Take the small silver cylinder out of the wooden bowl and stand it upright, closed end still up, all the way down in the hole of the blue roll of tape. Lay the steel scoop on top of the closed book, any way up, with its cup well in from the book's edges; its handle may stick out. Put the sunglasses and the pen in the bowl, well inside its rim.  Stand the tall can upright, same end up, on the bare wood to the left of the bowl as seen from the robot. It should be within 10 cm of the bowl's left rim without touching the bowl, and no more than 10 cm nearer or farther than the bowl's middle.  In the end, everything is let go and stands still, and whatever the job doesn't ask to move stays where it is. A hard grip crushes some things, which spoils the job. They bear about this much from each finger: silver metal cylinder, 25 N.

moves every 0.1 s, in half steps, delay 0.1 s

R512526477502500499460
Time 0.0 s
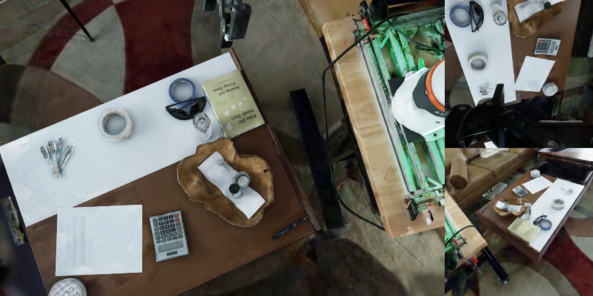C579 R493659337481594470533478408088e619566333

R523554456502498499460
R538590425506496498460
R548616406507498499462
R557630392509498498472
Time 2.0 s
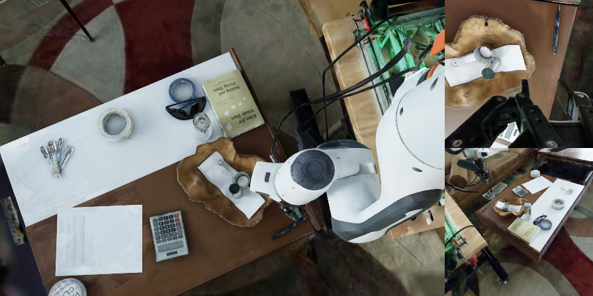C579 R533746265498600494550496414037e581584293

R522666412509498498500
R513654430508500501500
R505644442505502503500
R497618463
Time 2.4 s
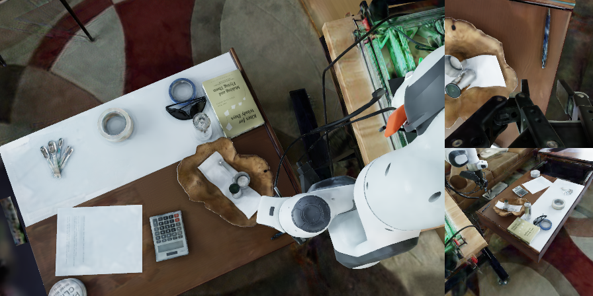C579 R540768253502600499553499415037e573601277

R490596477
R485560486
R484532490
R486510491
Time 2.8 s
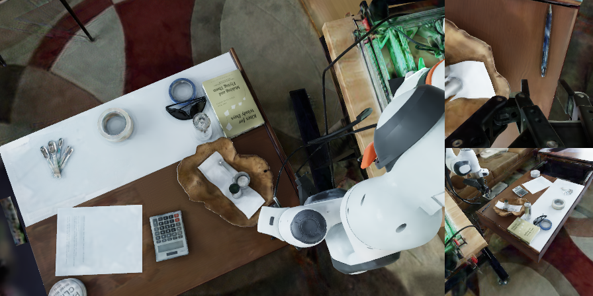C579 R541782251501600501554500416037e570614270

R488500492
R490496495
R495498497
hold
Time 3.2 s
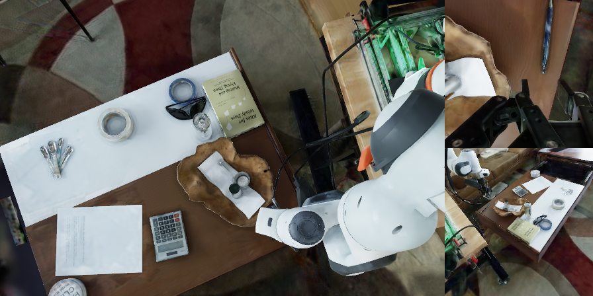C579 R539783249500600500553500415037e570616269

hold
hold
hold
hold
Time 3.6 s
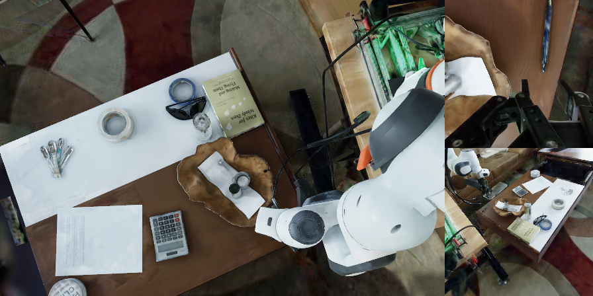C579 R539783249500600500552500414037e569616269

hold
R511522501
R521542500
R538578498
R548606498
R550622496
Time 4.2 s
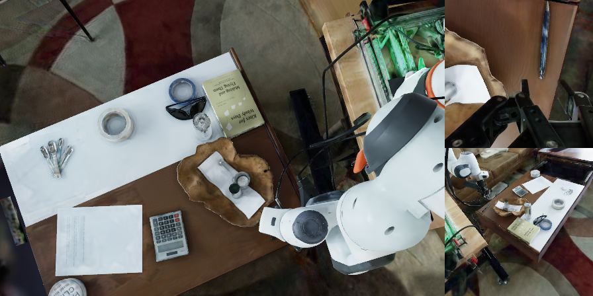C579 R543787249500600500552500415037e568621268

R544628496
R533618495
R520606493
R508584493
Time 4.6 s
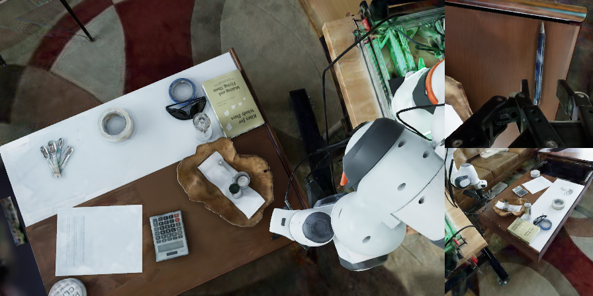C579 R551803250500600500552500414037e566635265

R499566493
R493546492
R493534492
R493522492
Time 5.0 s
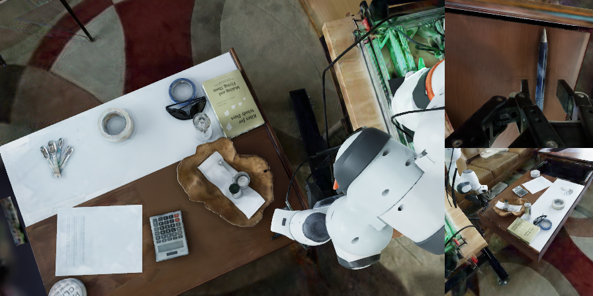C579 R552813249500600500551500414037e566645264

R495516494
R496512495
R496508498
R497506500
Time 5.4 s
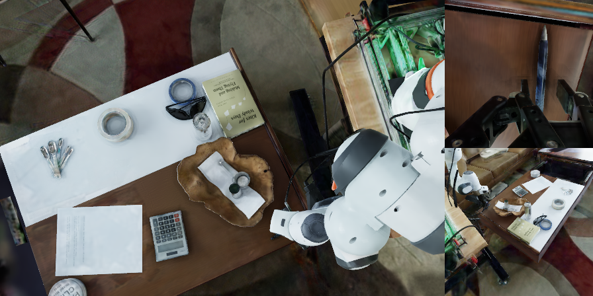C579 R552814249500600500551500414037e566647264

R497506500
R497506500
R497506500
R498504501
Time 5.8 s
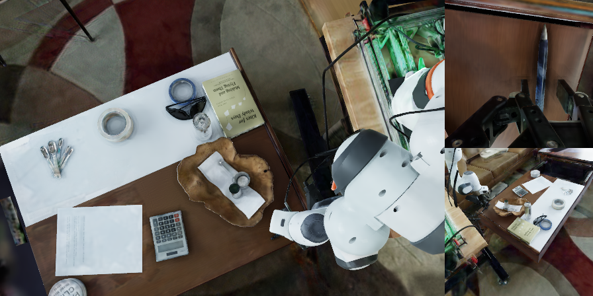C579 R552815249500600500551500414037e566647264

hold
hold
hold
hold
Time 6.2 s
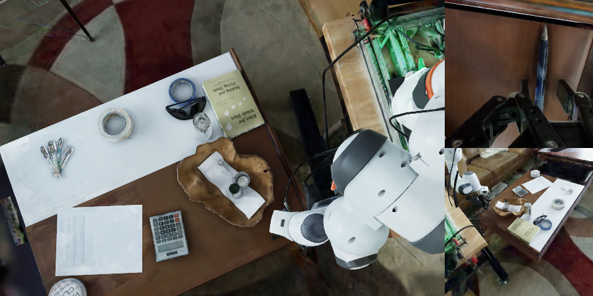C579 R552815249500600500552500414037e566648264

hold
hold
R502498499502502499462
R502498499502502499462
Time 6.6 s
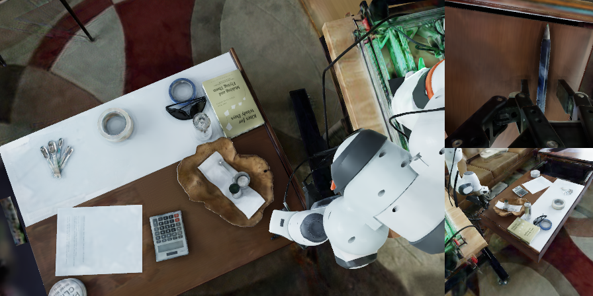C579 R551815249500600500552500414036e566648264

R502498499502500499465
R502498499502500499474
R503498500500500497484
R503498500500500497492
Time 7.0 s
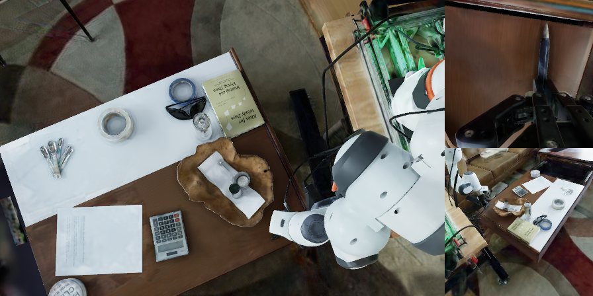C579 R551815249499600500552501414008e566648264

R501498502500500497492
R501498502500500497492
hold
hold
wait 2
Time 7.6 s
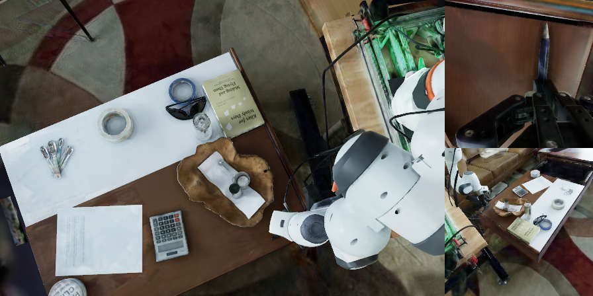C579 R551815249500600500552500414008e566648264

hold
hold
hold
hold
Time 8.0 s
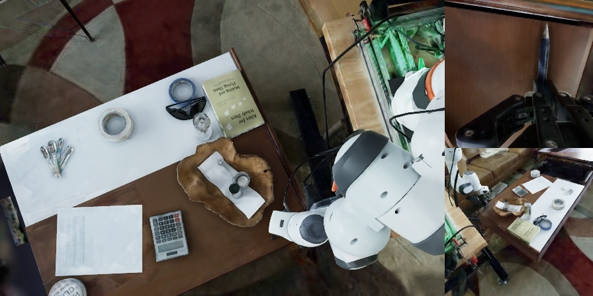C579 R551815249500600500551500414008e566647264

R500474500
R499450498
R468416496500510500492
R441388496500520500492
R401372499500538500492
R375368505502552499492
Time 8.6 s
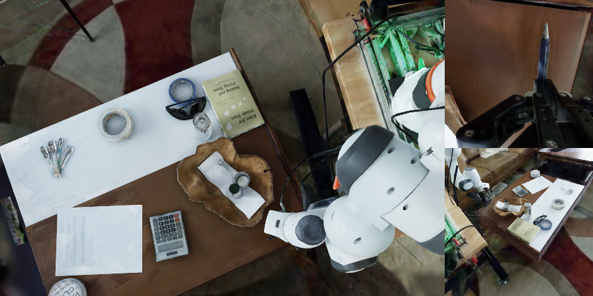C579 R545807248500600500547500412008e566640265

R361374520502568499492
R357384531500576500492
R361398544500584500492
R363412553501588502492
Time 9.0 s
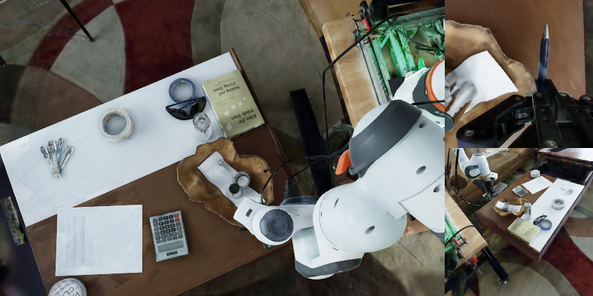C579 R523790252501600500517500401008e565625269

R369434572501590502492
R371452586500590503492
R386496597500584503492
R396532603500580503492
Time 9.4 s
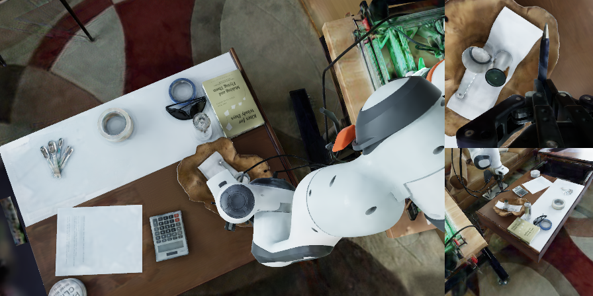C579 R503779265501600500472501404008e564620273

R419580586500570503492
R436618569500562503492
R456638538503548503492
R469642513501538504492
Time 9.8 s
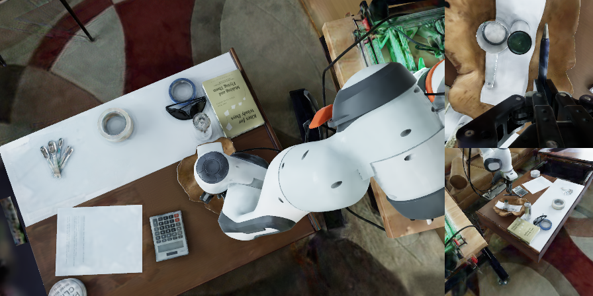C579 R493785281502600499441501419008e557627279

R477626491501524504492
R479608481500514506492
R479580481501508507492
R477560483498506507492
